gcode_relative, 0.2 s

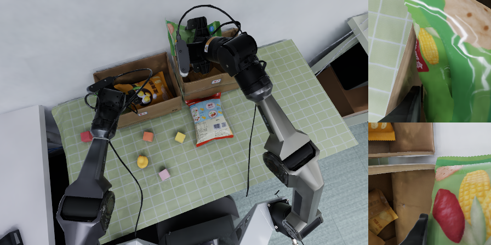R 589 -114 305, 71 21 -67, 69 -2 72, 88. L 530 182 127, 33 18 -93, 30 -95 -8, 100. Camera 236 3 763, 25 -7 -97, -26 -97 0

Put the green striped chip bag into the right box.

T1 G91 G1 X2.1 Y-22.7 Z0.0 A-7.8 B-0.8 C2.9 S84.3
T2 G91 G1 X-0.1 Y0.2 Z4.1 A-3.1 B0.6 C-0.9 S95.2
